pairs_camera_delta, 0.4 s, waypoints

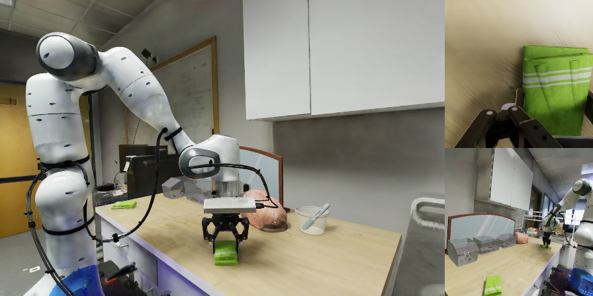R 10 309 651, 1 100 3, -100 1 0, 64. Camera 352, -3 -100 -4

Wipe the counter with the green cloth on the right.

position x=-70 y=-2 z=+71 rotation rx=+0.1 ry=-9.2 rz=-1.7 grip=-10
